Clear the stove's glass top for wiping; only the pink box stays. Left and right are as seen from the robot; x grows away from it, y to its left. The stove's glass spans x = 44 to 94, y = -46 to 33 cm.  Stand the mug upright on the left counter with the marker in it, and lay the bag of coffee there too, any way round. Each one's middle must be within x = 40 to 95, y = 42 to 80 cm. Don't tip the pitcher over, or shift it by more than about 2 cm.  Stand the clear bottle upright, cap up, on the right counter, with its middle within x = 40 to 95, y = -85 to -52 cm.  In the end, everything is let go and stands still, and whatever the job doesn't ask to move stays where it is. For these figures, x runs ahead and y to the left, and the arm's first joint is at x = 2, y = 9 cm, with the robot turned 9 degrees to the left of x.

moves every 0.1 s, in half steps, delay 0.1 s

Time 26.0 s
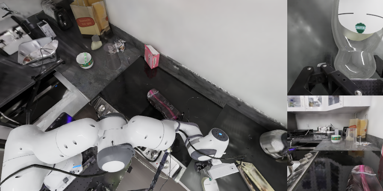C563 R593728235510590457403499476066e475626264

R491486477494506497460
R490488483495506499460
R490488490497504499460
R491490496500502500460
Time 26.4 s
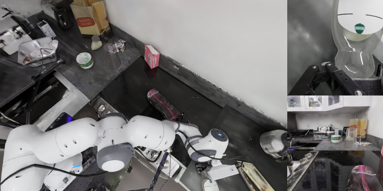C563 R593727232510588454402500478064e475625264

R493492500
R494494501
R497496502
hold
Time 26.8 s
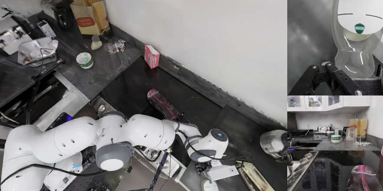C563 R592726231510588454402500479064e474623265

hold
R503504501
R503504501
R503504501
R503504501
R503504501
R503504501
R503502501
R503502498
R503502498
R503502498
R503502498
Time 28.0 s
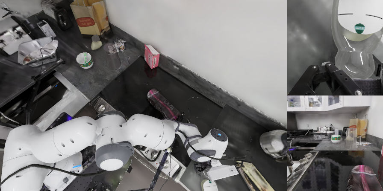C563 R591726232510588454402500479064e474623265

hold
hold
R504500502
R504500502
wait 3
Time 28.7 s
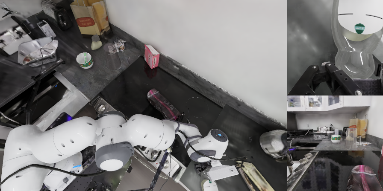C563 R592726232510589455402500478064e474623264

hold
hold
hold
hold
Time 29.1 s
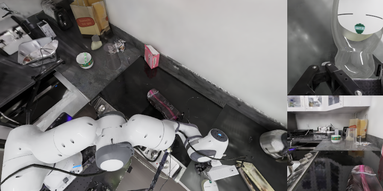C563 R592726232510588455402500478064e474623264

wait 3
R499476498503504498490
R499454498510506497490
R500420500526514489490
R501392502542522485490
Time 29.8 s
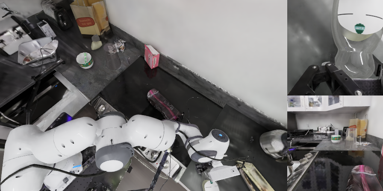C563 R594723231512589456402503479064e474620262

R498382504562530480490
R493380504575534478490
R490388506580536475490
R488396511582538474490
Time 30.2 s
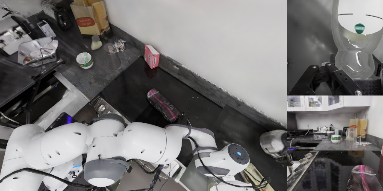C563 R598705228518597483402518499064e473608253

R489408518582538474490
R490418522579536473490
R491424521577536474490
R492428518577536474490
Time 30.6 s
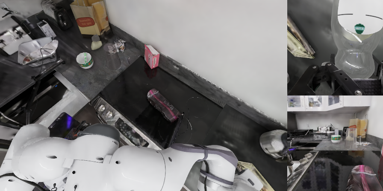C563 R601691227533593518408527527064e469597240

R494432517577538474490
R495436515575538473490
R489462518571536475490
R484486521568536477490
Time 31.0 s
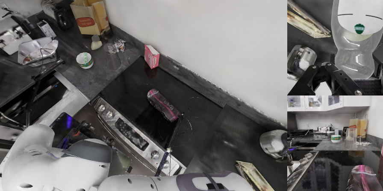C563 R605680226552573544420524555064e465593228

R479510524561532481490
R477526525551528484490
R477530525538522490490
R482534524529516495490
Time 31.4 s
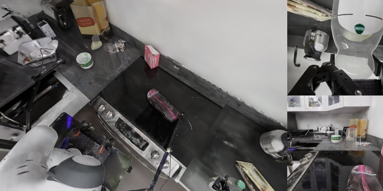C563 R605679226567551555431514571064e462593220

R482528524516510500490
R484524525508506502490
R483520526
R483518526
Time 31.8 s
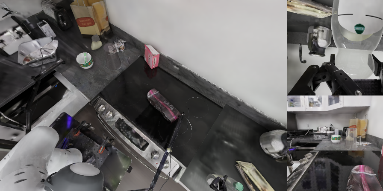C563 R604681226569546556434510574064e461594217

R482518524
R482520522
R483518519
R485512513
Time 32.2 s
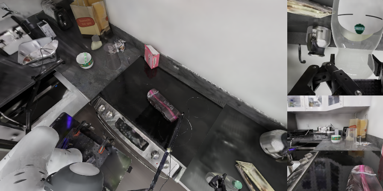C563 R604683228569546556434509575064e461594217

R491502508
R495496503
R497492499
R499494498
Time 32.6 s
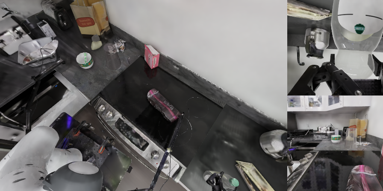C563 R602683229569547555434509575064e461593218

hold
hold
R499506498
R502504499
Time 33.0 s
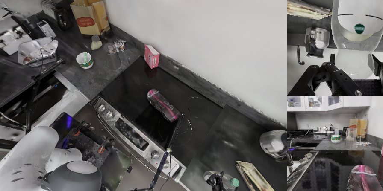C563 R602683229569547555435509575064e461592218

hold
hold
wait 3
R502510499503500498490
R502520499
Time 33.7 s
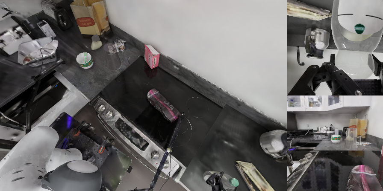C563 R602683229569547555435509575064e461592218

R503530501504500495490
R503536501504498495490
R503530501504498495490
R504520500503498494490
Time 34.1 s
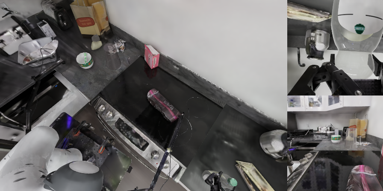C563 R601687229570547555435507576064e462593218

R506508499503498494524
R506508499501498495524
R506508499501496495524
R506508499501496495516
